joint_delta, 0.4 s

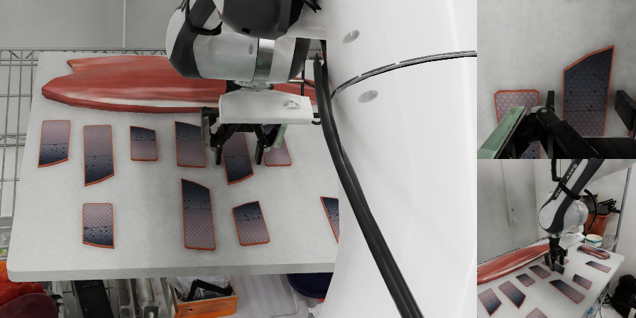R joints 4 54 -6 -89 8 142 -8, 690 -14 38, -1 0 -100, -2 100 0, 64. Camera -126 180 744, 74 -18 -64, -13 -98 13

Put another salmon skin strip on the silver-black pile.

R499503501503497500502499
